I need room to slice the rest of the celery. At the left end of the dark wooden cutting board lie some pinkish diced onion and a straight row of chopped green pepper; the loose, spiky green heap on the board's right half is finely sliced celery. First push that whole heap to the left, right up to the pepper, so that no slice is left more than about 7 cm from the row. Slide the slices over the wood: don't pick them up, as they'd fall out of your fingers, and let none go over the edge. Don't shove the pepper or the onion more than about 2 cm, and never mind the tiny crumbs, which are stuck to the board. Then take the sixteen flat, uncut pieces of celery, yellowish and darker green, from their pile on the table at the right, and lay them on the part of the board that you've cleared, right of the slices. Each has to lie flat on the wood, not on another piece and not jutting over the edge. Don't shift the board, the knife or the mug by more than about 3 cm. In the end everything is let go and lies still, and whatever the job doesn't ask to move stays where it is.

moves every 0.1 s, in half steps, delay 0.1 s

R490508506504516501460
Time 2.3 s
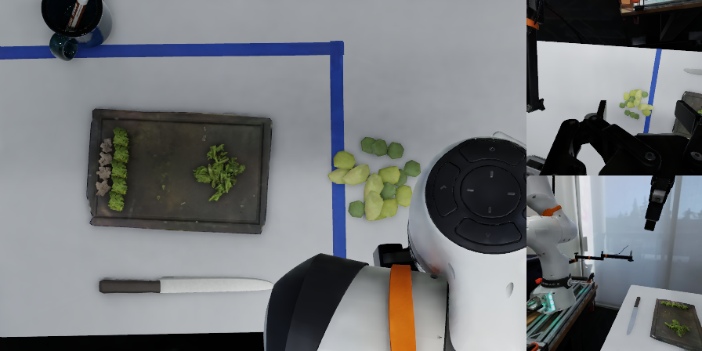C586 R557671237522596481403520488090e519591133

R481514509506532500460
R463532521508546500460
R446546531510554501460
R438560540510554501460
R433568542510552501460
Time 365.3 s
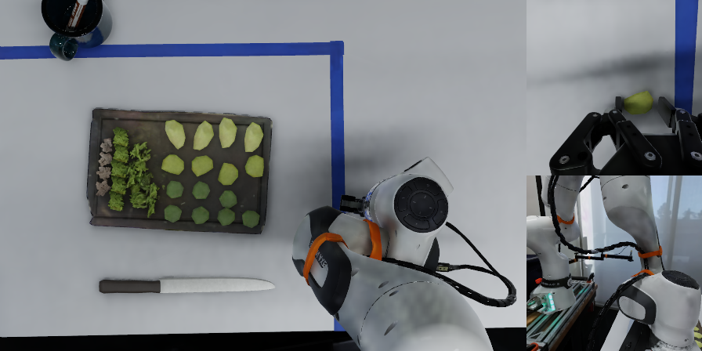C586 R556781254500600499401500514051e534620198

R498508499500502500460
R499508498500502500460
R499504496500502500463
R499504496500502500463
R500504494500502500463
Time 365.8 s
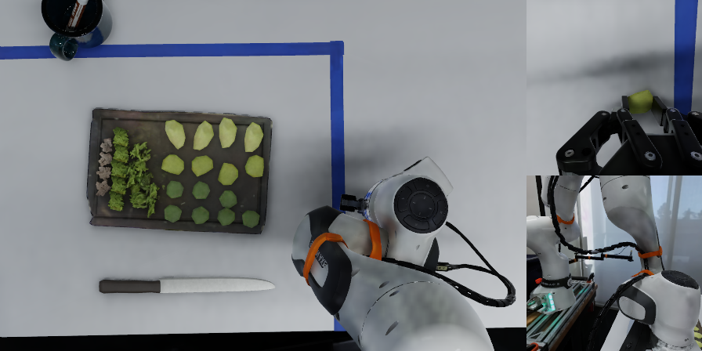C586 R555781254500600500401500514037e535620198

R500506494
R500508494
R500512494
R500500500
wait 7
R500490500
R500480500
R487462501
R473446501498506499490
R444434502498508499490
R419430500498508501490
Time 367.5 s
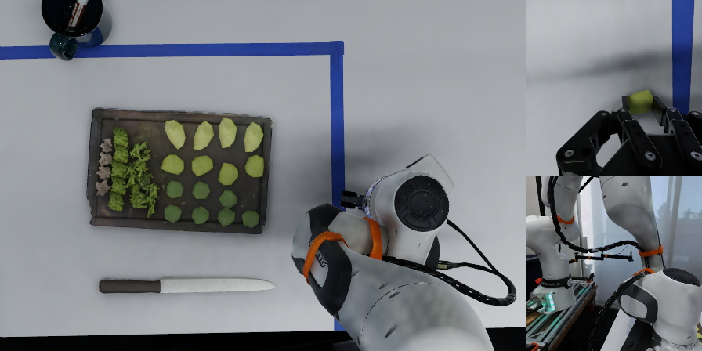C586 R555779256500600501401500516037e534619197

R426440491496506499490
R419454485496506499490
R417464485496508499490
R422472484496508499490
R417478486496508499490
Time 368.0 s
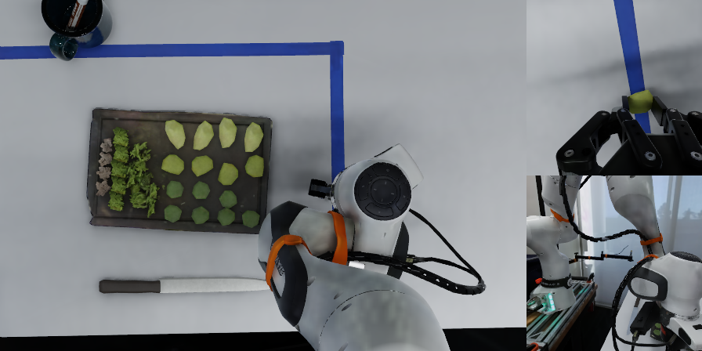C586 R540772260499600501402499521037e526615195

R412482487496508499490
R421484487496508499490
R416486488496508499490
R416488490497508497490
R424490490497508497490
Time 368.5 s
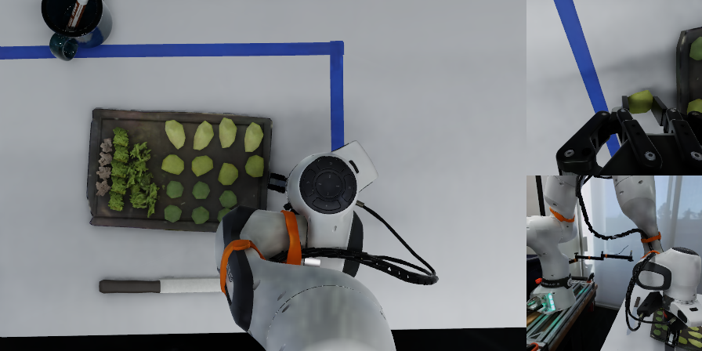C586 R522772261499600501403499525037e517614195

R422494492497508497490
R427496493497508497490
R444498494497508497490
R453502496497508497490
R463506499496508499490
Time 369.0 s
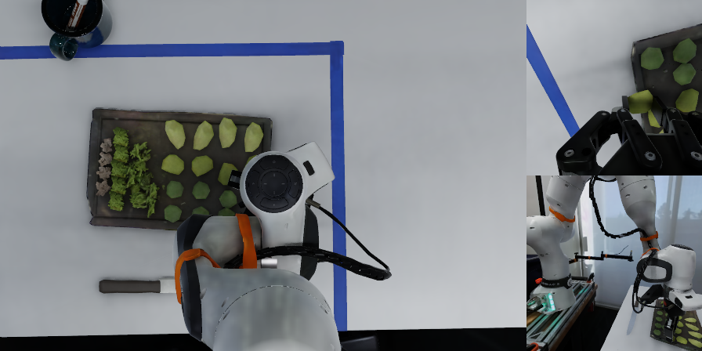C586 R508772262499600501404499529037e510614195

R469508500497508497490
R482506499497506497490
R484508500497506497490
R488510499497506497490
R490510499497506497490
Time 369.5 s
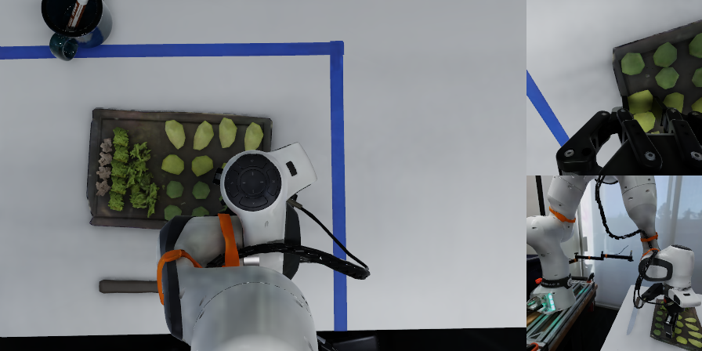C586 R503773262499600501406499533037e507615196

R492512498497504497490
R492514498
R496514499
R498514499
R500510500
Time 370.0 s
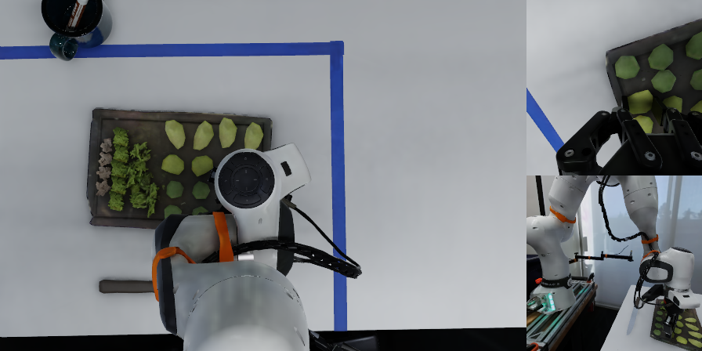C586 R501776262499600500406499535037e506617197

R501508498
R500504500
hold
hold
hold
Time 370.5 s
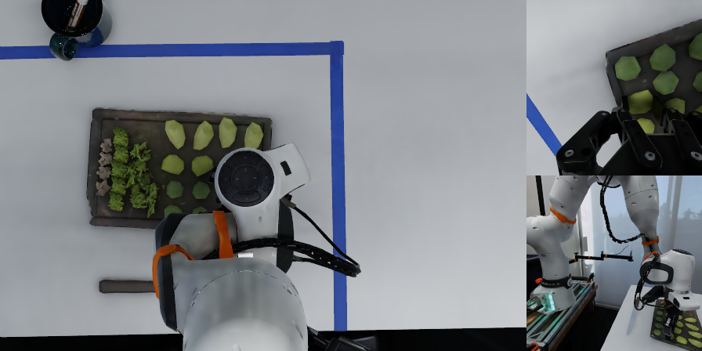C586 R501777262499600500406499535037e506618198

hold
R501498498501500498514
R502498499500500500506
R502498499500500500506
R502498499
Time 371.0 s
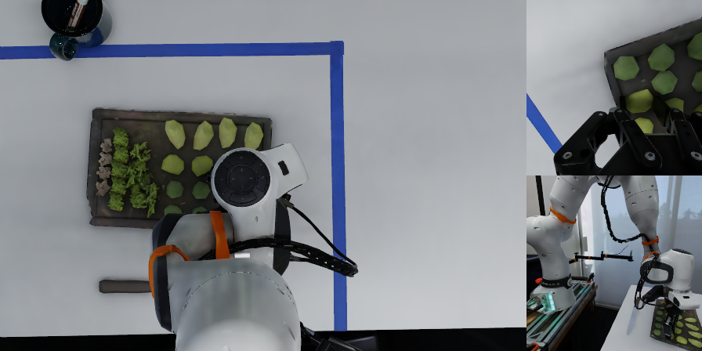C586 R501777262500600500406500535042e504618198

R502498499
hold
R501488498
R501478498
R513460497500496500500
R528440497500490500500
R556418492498486499517
R580400486498482501517
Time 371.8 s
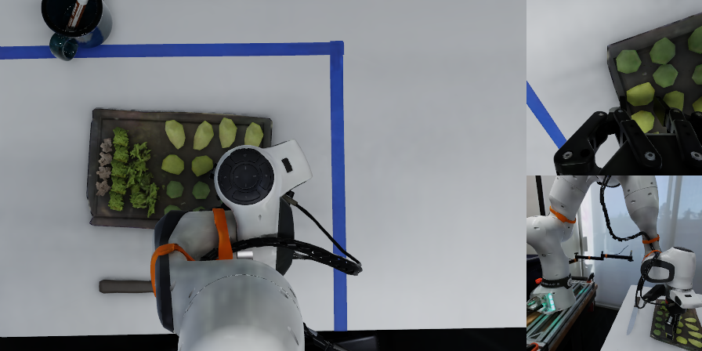C586 R503774264500600501406500535044e506616196

R608392481498482501514
R628388478498480501505
R623402474498480499500
R608418473498482499500
R592434472498482499500
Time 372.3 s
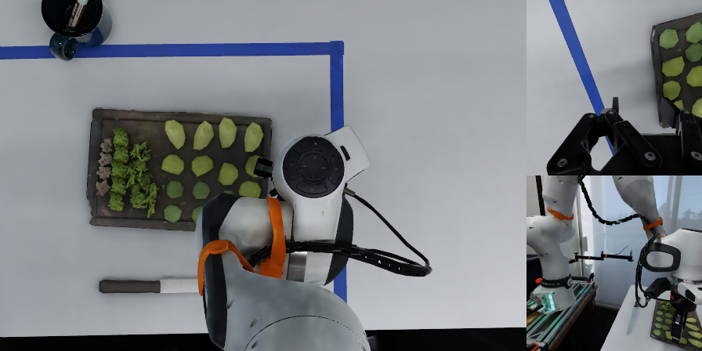C586 R523758265500600501404499528060e514607187

R585446475498482499500
R589454478496482499500
R586460479496482499500
R585470483498482499500
R575478489499484498500
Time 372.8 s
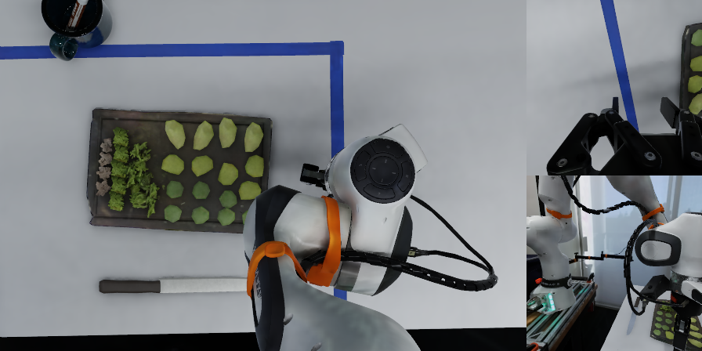C586 R539750263499600500402499521060e520604182

R567484491499484498500
R547486494498486499500
R541488494498486499500
R536490497498488499500
R532492496498488499500
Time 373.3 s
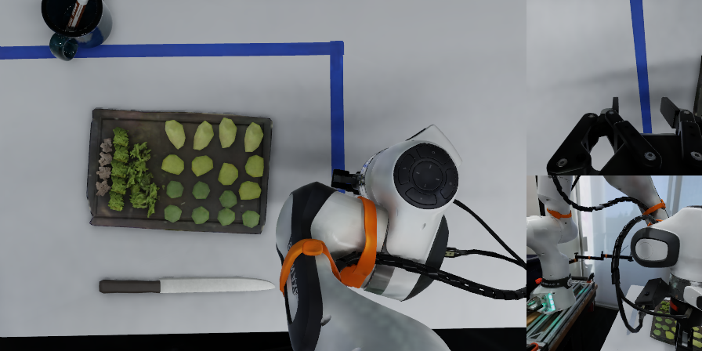C586 R549749262500600501401500515060e523603181

R530492497498488499500
R528494497496488499500
R527494499496488499500
R527496499498486499500
R527498499498486499500
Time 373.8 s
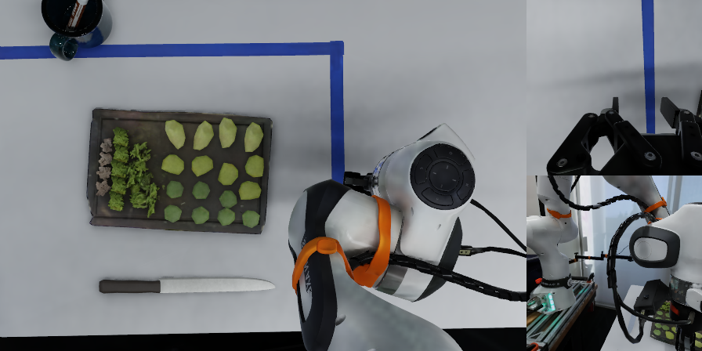C586 R553748262500600501401500511060e525603180

R521500497498488499500
R515500500498492499500
R510500501498492499500
R508500502498494499500
R508500502498494499500
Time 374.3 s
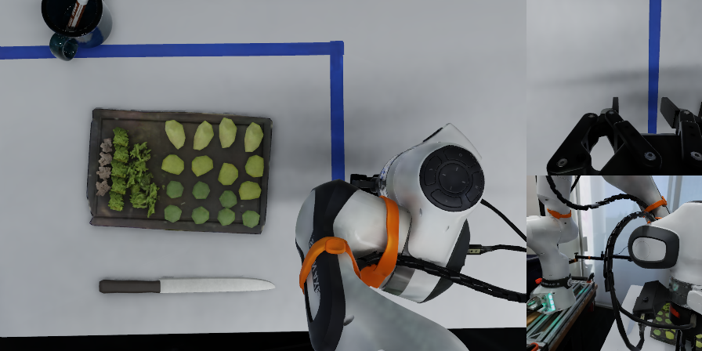C586 R555748261500600501400500507060e526603180

R506500502
R504500501
hold
hold
hold
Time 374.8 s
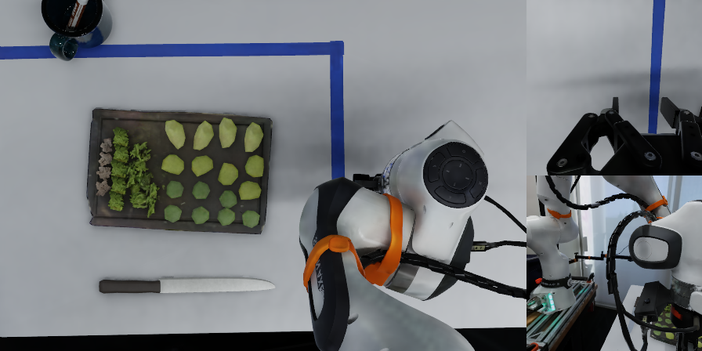C586 R556748262500600500400500505060e526604181

hold
hold
hold
hold
hold
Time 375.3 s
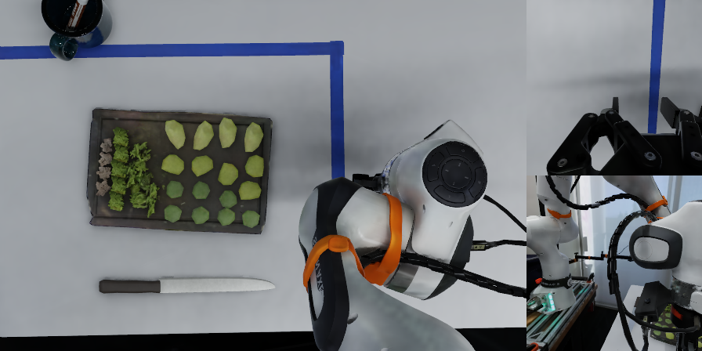C586 R556748262500600500400500505060e526604181

hold
hold
hold
hold
hold
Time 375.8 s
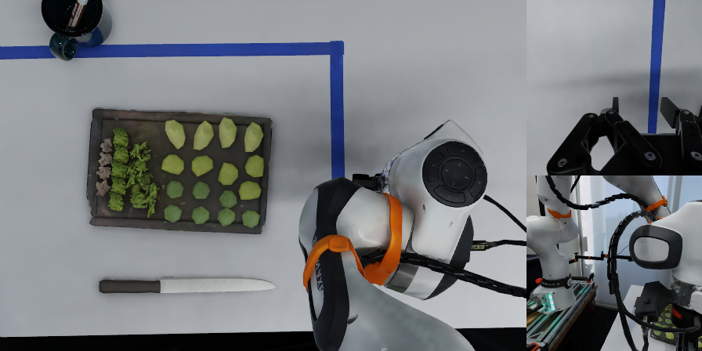C586 R556748262500600500400500505060e526604181

hold
hold
hold
hold
hold
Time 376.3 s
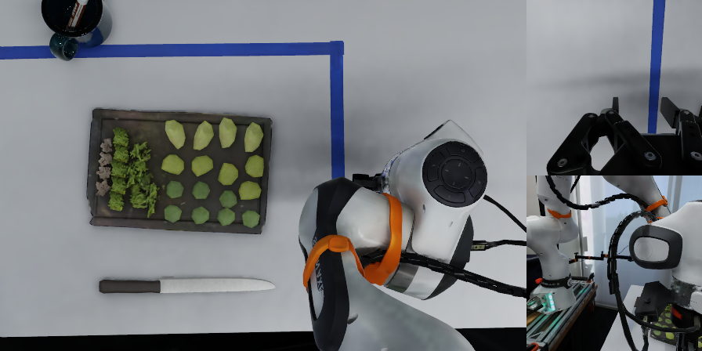C586 R556748262500600500400500505060e526604181

done
